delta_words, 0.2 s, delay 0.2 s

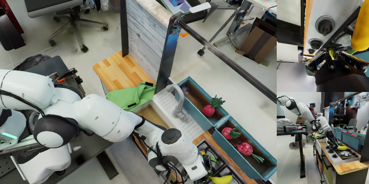R 303 922 100, 57 76 -31, 47 0 88, 14. Camera 970, -1 87 50, 100 1 0

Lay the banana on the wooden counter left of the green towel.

R right 3 up 31 away 4 tipright 1 close 14
